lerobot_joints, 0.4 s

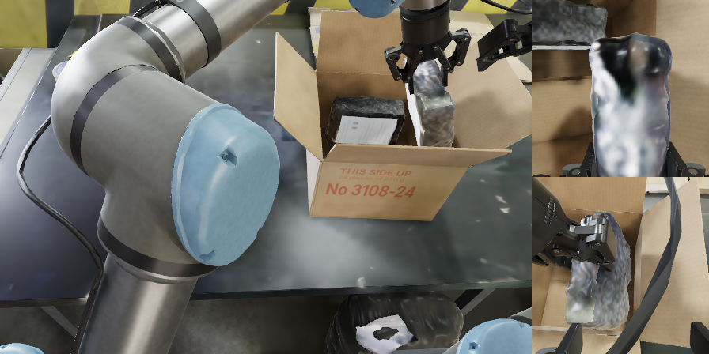R joints -73 -55 -111 -78 82 15, 378 -393 422, 48 -2 -88, -1 -100 2, 87. L joints -130 -126 -50 -83 73 -36, 477 -336 313, -2 -36 -93, -9 -93 36, 55. Camera -117 18 761, 64 -5 -77, -5 -100 3
{"right_j1.pos": -72.9, "right_j2.pos": -54.5, "right_j3.pos": -111.1, "right_j4.pos": -78.0, "right_j5.pos": 82.2, "right_j6.pos": 15.2, "right_grip.pos": 99, "left_j1.pos": -129.6, "left_j2.pos": -126.0, "left_j3.pos": -49.5, "left_j4.pos": -83.2, "left_j5.pos": 73.1, "left_j6.pos": -35.6, "left_grip.pos": 63}

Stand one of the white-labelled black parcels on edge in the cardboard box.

{"right_j1.pos": -72.9, "right_j2.pos": -54.5, "right_j3.pos": -111.1, "right_j4.pos": -78.0, "right_j5.pos": 82.2, "right_j6.pos": 15.2, "right_grip.pos": 99, "left_j1.pos": -134.1, "left_j2.pos": -137.8, "left_j3.pos": -48.0, "left_j4.pos": -80.5, "left_j5.pos": 83.1, "left_j6.pos": -40.1, "left_grip.pos": 19}
